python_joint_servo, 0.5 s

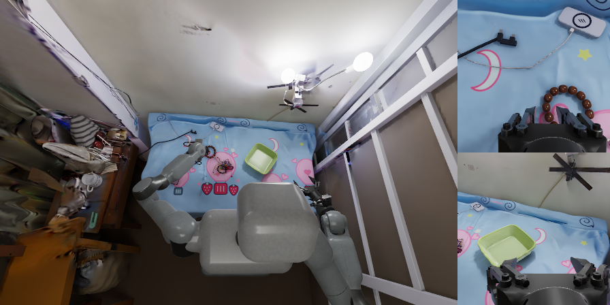R joints 45 -62 -105 137 40 -21 -18, 298 -347 267, 78 20 -59, 26 -97 2, 89. L joints 17 -48 41 -79 -98 36 -44, 560 239 47, 42 1 -91, 0 -100 -1, 36. Camera 5 53 1412, 37 1 -93, 0 -100 0
right.servo_j([0.778, -1.081, -1.837, 2.390, 0.704, -0.359, -0.312])
right.gripper.move(0.089)
left.servo_j([0.293, -0.834, 0.711, -1.379, -1.714, 0.623, -0.764])
left.gripper.move(0.036)

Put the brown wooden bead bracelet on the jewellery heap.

left.servo_j([0.278, -0.869, 0.781, -1.291, -1.679, 0.566, -0.676])
